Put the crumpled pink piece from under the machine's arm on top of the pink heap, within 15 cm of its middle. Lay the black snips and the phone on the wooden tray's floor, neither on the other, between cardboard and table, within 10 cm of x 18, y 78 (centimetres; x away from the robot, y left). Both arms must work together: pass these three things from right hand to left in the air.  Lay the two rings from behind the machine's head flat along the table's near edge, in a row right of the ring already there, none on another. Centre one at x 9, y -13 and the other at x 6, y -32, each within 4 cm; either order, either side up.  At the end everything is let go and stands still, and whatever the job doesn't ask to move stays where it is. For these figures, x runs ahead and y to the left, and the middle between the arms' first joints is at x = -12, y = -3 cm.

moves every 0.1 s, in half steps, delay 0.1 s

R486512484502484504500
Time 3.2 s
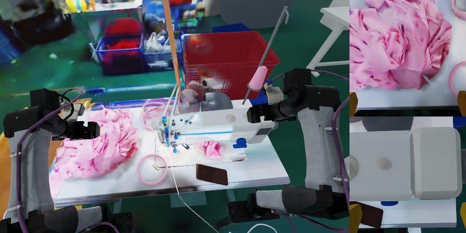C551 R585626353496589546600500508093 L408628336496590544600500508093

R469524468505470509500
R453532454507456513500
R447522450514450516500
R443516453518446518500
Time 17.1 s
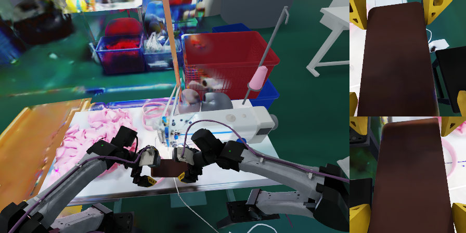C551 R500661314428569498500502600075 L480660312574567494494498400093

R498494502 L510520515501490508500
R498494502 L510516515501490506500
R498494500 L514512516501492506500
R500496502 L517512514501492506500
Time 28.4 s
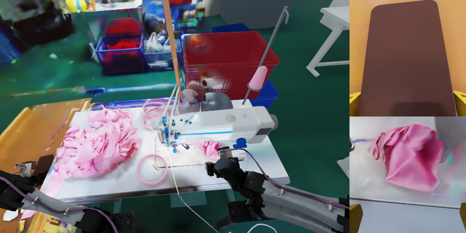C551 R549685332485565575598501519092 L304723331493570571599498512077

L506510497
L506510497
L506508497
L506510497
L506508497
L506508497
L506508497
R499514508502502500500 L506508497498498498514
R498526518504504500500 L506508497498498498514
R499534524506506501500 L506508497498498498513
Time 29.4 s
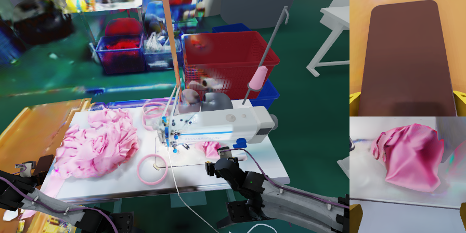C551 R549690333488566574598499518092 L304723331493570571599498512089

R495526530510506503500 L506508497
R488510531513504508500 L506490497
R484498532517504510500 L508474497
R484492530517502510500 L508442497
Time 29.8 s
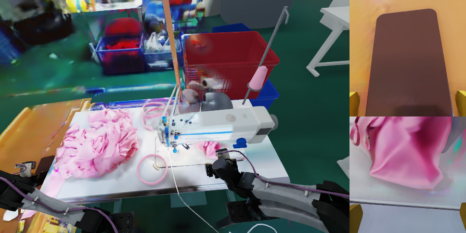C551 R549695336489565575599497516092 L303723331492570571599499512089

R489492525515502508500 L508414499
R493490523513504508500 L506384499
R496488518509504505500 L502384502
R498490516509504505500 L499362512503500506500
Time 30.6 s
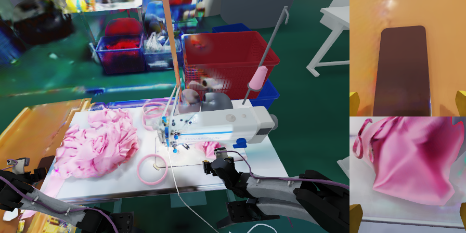C551 R548696339488561578599499516092 L305707330493572569599495516089

R503492510506504503500 L513388532505502509500
R503496510506504501500 L520374538505500509500
R503498510506504501500 L527350547505500509500
R503498508 L517358542507502513500
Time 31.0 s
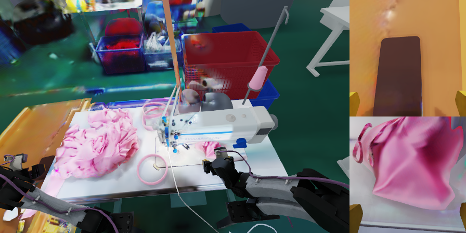C551 R548696339488560579599500516092 L308701333493573568598493517089

R503496508 L513380532507502513500
R503496508506504501500 L515386528507500511500
R505498509504504498500 L519382532505500509500
R507498509504504498500 L520370534507498511500
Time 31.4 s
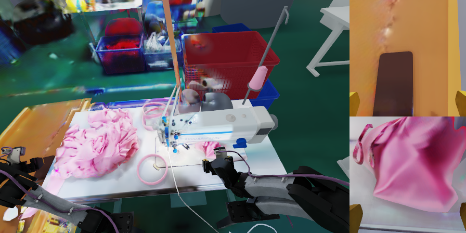C551 R547697340487559580599500516092 L310693336493573567598493518089

R505496511506504499500 L522364539507500513500
R505496509 L516370534508502515500
R505498509506504501500 L509390523509502513500
R505498513506504501500 L502408516507502513500
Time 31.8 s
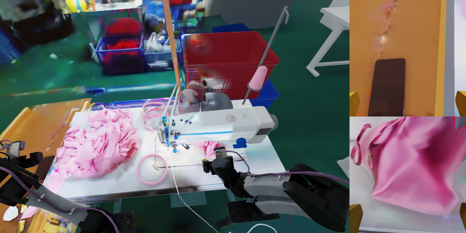C551 R547697341487558580599500515092 L313686339493574567598492519089

R504500515506504501500 L498414514506502515500
R502498514508504501500 L496412516508502517500
R500496514508502501500 L496410518510504517500
R498496516508502501500 L496410518510504517500
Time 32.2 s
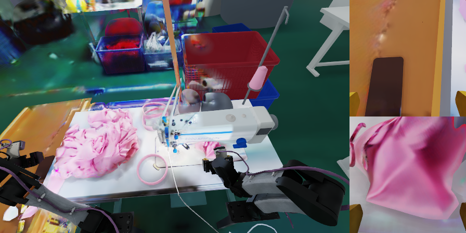C551 R548698342488557581599499515092 L313686339493574566598491520089

R498494516510502503500 L496414518510504517500
R498494516508502503500 L496428516508504515500
R498494516510502503500 L501456510505502509500
R498494516508502503500 L502488504
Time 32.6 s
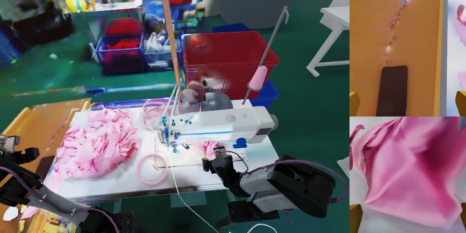C551 R548698344488555583599499515092 L312674341487571569598499519089

R498496514508502503500 L504510500
R500496514508502501500 L504514500
R498496514508502501500 L504514500
R500496514508502501500 L502514500
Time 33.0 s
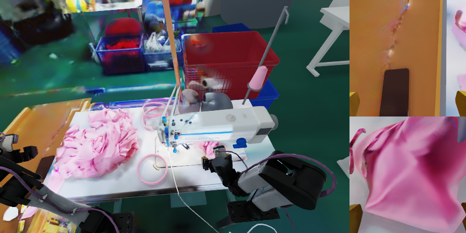C551 R547698345488552584599500514092 L312674341487571569598499519089

R501498512506502501500 L504514500
R503498512506502501500 L502512500
R503498508 L502512500
R501498506 L502512500
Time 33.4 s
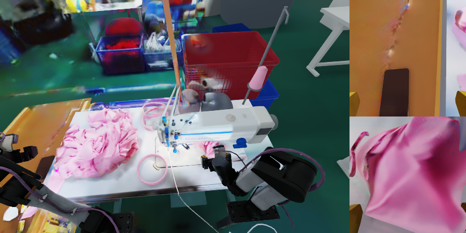C551 R547698347488551585599500514092 L312674341487571569598499519089

L502512500
L502512500
R502500502502500500460 L502512500
R502500502502500500460 L502512498
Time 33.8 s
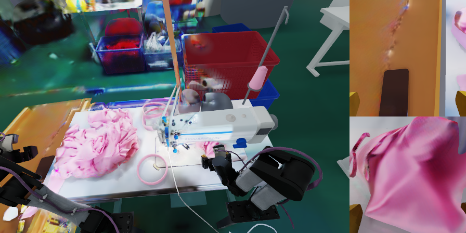C551 R546698347487550586599500515078 L312674342488571570598499519089

R506502501500502498460 L502512498
R522510498497510492460 L502512498
R518508500497508494460 L502512498
R508502499498504498469 L502508498
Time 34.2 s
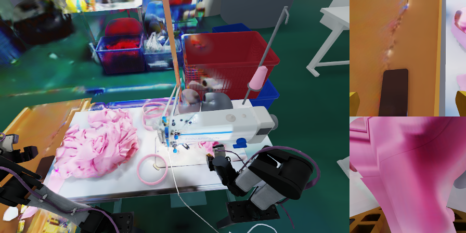C551 R547698347487550586599499515028 L313675341488571569598498519089

R502498500500502500472 L500504498
R500498500500502500472
R500498500500502500472
hold
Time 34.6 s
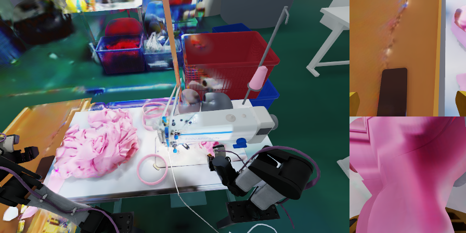C551 R547698347488550586599499515028 L313675341488571569598498519089

hold
hold
hold
hold
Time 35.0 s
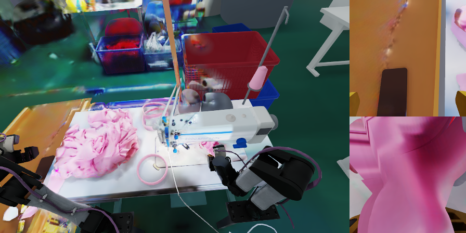C551 R547698347488550586599499514028 L313675341488571569598498519089

hold
hold
hold
hold
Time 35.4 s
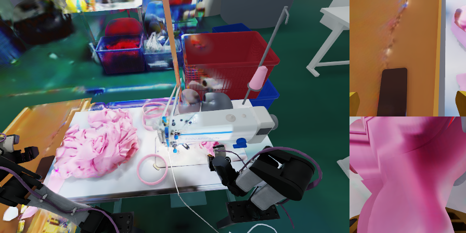C551 R547698347489550586599499514028 L313675341488571569598498519089

hold
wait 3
R498496498 L527486497500510500500
R499494494 L553472492500518500500
R501494492498500502490 L555468490502518502500
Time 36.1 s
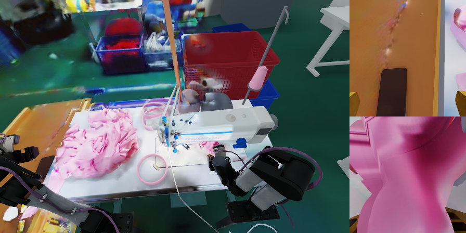C551 R548698347489551586599498514028 L315676341491572569599496516089

R501492490 L568448487502522504500
R499490490 L574418488505526513500
R499492492 L561412493506522515500
R501490490500500502490 L571414494508524515500
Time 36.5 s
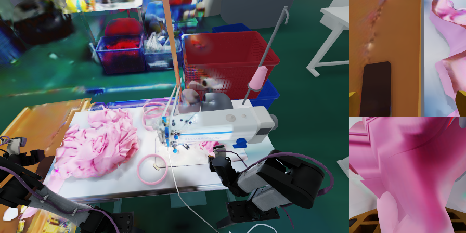C551 R548698345489552585599498514028 L324673339499572569600495507089

R499490488 L579426493507526511500
R499488492 L569444494505522509500
R499490490500500504490 L576442490505524509500
R499492488 L584440489505526509500
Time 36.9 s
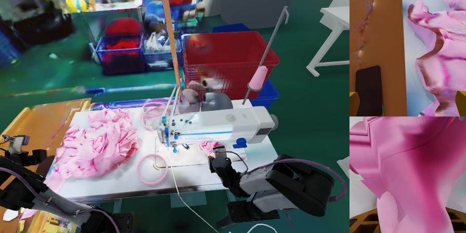C551 R548697344489553584599497514028 L332670338504571570600495498089

R498488484498500504490 L598438485505530509500
R496488481 L604436486507532509500
R496488479498500502490 L608440484507532509500
R495488477496500502490 L608446484507532507500
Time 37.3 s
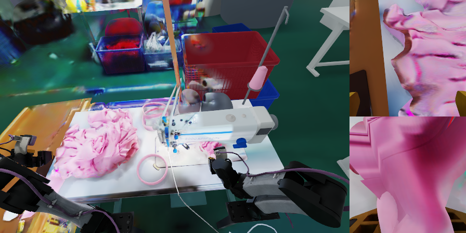C551 R547695341488554583599498515028 L345666336513571570599496485089

R489486475 L609452482508530505500
R485484474496496502490 L609456482508530505500
R478486465494494499490 L611460480508530505500
R472488459492492499490 L609462482508530505500
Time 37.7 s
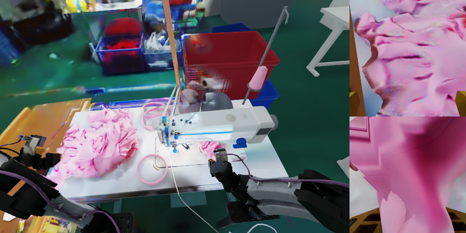C551 R546693337488554583599498516028 L360663333522570568596497472089

R461488449492488499490 L609464480508530505500
R460490445492488497490 L609468480508530503500
R460490443492488497490 L609472478506528503500
R462490443494488497490 L609474478506528501500
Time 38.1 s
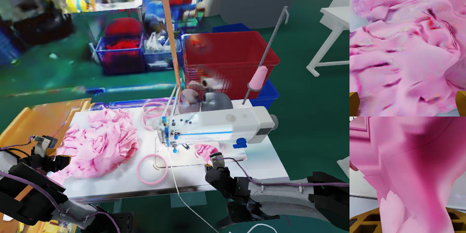C551 R538689328480556580597498525028 L376661331532568565591498458089

R462490445494490497490 L609476478506528501500
R464492446494490495490 L609478476508528501500
R460490447494488495490 L609478476508528499500
R459486449494484495490 L610478474506528499500
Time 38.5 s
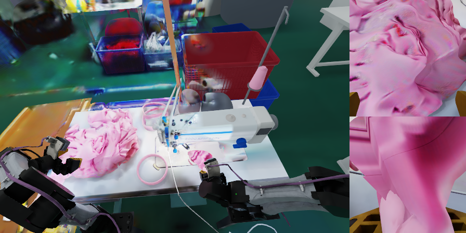C551 R530686319474557578594498533028 L390661328541567562584498446089

R455480455494478495490 L607476476506530499500
R448476458497472494490 L608478474506530497500
R442470463497466494490 L608478472506530497500
R435468467497458492490 L608478470507530495500
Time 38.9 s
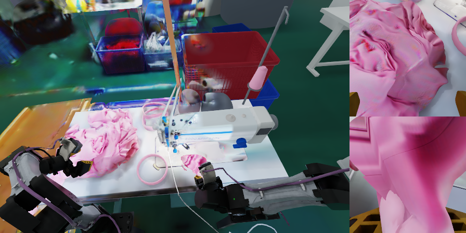C551 R524681315467557575591500541028 L403660327549566557576499435089

R433466472497452492490 L608476470507532495500
R427462472495446493490 L608476470505532492500
R422454477494442499490 L608476468505532492500
R415448482494440503490 L607476466505532492500
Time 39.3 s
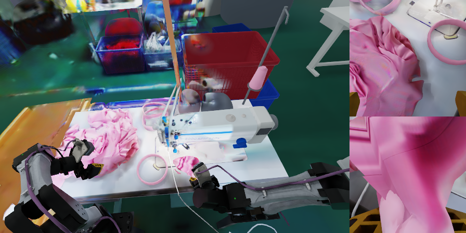C551 R516676313456559568581494558028 L420658324560564548562500422089

R415446484495438506490 L605474465505532492500
R411442484495436508490 L603474465503534490500
R411438484495434511490 L601474465501534490500
R409432486496432514490 L599474465499532488500
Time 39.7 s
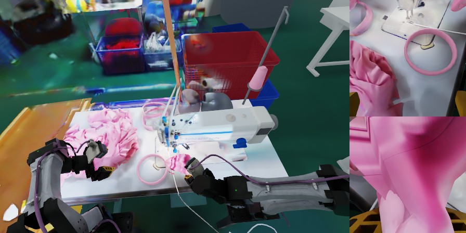C551 R510671315447562558570494571028 L433656321569562538547502412089

R411430486496432516490 L599472463499532488500
R411428486498430516490 L597472465497532488500
R424446479498442516490 L588472468499530488500
R441464473500454514490 L573474474499526490500
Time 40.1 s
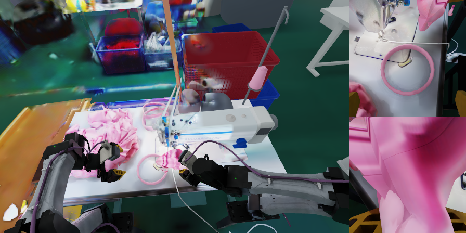C551 R502664317435561544554497584028 L450654316579559518524498403089

R453476469500464514490 L558474482503520490500
R459478475500472514490 L538476488505510492500
R462476480500476514490 L531474493505508492500
R464476484500478514490 L529474493505508494500
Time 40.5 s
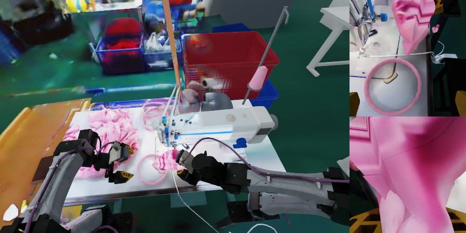C551 R501664316432562540549497587028 L455653315582557511516496401089

R467476486498482514490 L531474491507510495500
R473478489499486512490 L527474495507508495500
R481480492499492510490 L522474498507508495500
R487484494499496508490 L520472498507508495500
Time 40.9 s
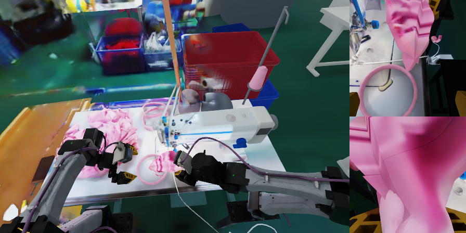C551 R498662314427559535543499590028 L459653313583556506510495401089

R494492497 L520472498507508495500
L520470500509506495500
L516472502509504495500
L510474503508502497500
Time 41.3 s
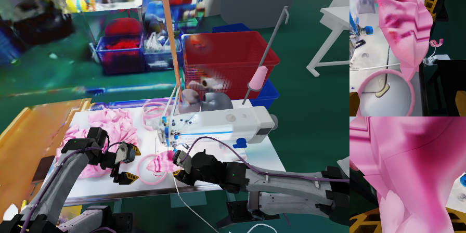C551 R497660314425557534542500591028 L462652312584555502506495400089

L506474505508500497500
L504476504508500497500
L504476502506500497500
L504476502506500497500
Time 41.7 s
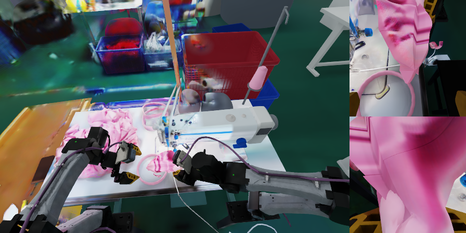C551 R497660314425557534542500591028 L462652313584555502506496400089

L504480502506500497500
L504486498
L502492496
L500494496
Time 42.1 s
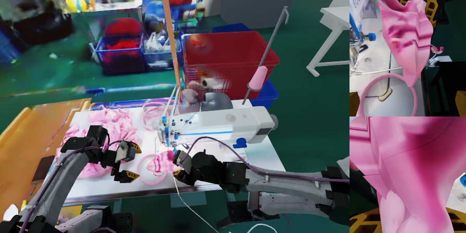C551 R497660314425557534542500591028 L463650313584554503505497400089

L500496498
hold
hold
hold
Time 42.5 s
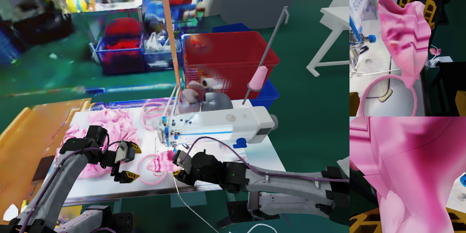C551 R497660314425557534542500591028 L463649313585553504506498400089

hold
L518514500500494500500
L536530500500490500500
L550544500500486500500
L547552509496480502500
L531546526497478506500
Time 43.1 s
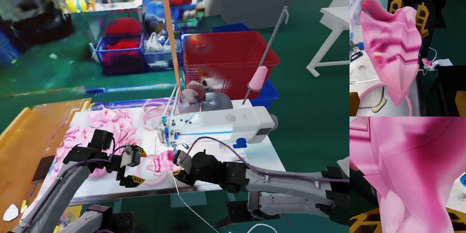C551 R497660314425557534542500591028 L471653308586551503506497400089

L526540535499476506500
L522534535501478508500
L521534529503482508500
L517528530503484506500
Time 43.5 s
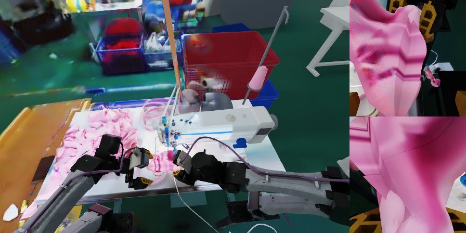C551 R497661314425557534542500591028 L476655310586551506510495401089

L513528530505484507500
L507526527505486507500
L507526525505488509500
L507524523505488509500
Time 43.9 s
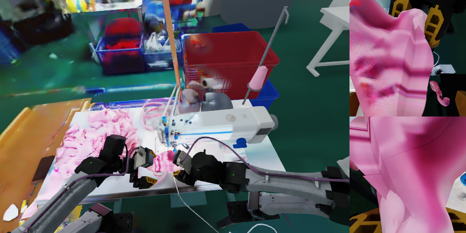C551 R497661314426557534542500591028 L479656311586551508512495401089

L511526523503490508500
L505526523503490506500
L499528524503490508500
L496528522503490508500
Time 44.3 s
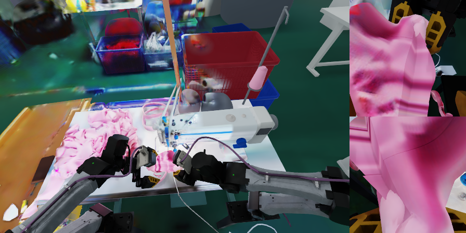C551 R497661314426557534542500591028 L481655311586551509513496401089

L496530520503490508500
L496530518503490508500
L494530517503492508460
L494524515503492506460
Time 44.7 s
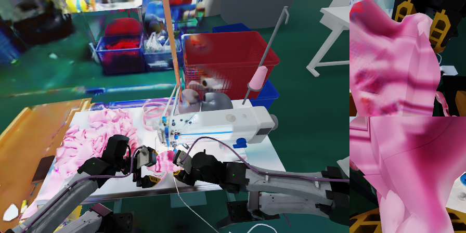C551 R497661314426558534542500591028 L481658312584553511515496401062

L496514514504494504460
L499506508504498502460
L500500504502500500460
L500498504502500500463
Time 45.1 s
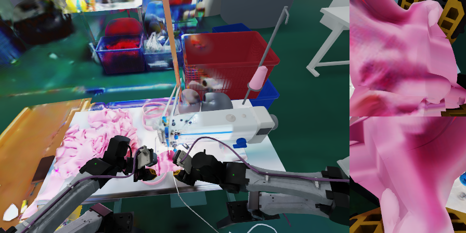C551 R497661314426558535542500591028 L480659313583554512517496402038

L500498502504500500463
L500498502504500500463
hold
hold
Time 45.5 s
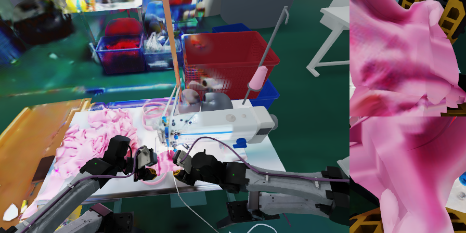C551 R497661314426557535543500590028 L480659314583554513517497402037

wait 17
R500500500500498500540
R500502500500498500540
R500502500500498500540
R500500500500500500528 L501500494
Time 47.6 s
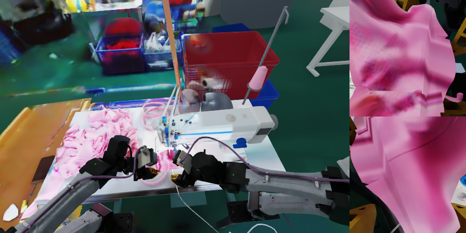C551 R497661314425557534542501591070 L480659314583554515518500402037

R500500502502500498523 L503500492494502497490
R502502502502500498510 L503500492494502497490
L503500492494504497490
L501500492494502497490
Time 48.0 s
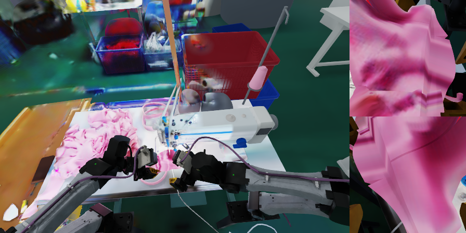C551 R497661314425557534542500591092 L480659314583554515518500402037

L503500492494502497490
L503500492494504497490
L503500494
R525506509502508502500 L472496495496500500490
